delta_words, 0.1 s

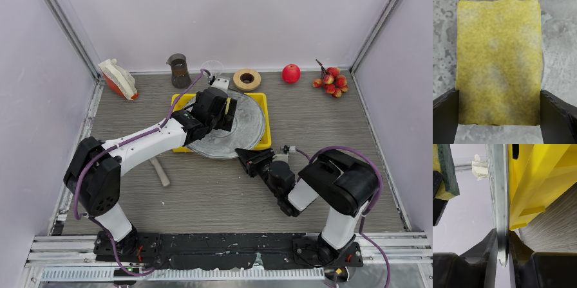R 60 772 412, -44 19 88, 10 98 -17, 10. L -15 696 511, 23 57 79, 96 1 -28, 66. Camera 853, -2 87 50, 100 3 0

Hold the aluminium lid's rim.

R right 1 up 2 away 4 tipaway 1 tipright 1 close 10 L right 0 tipaway 0 close 42
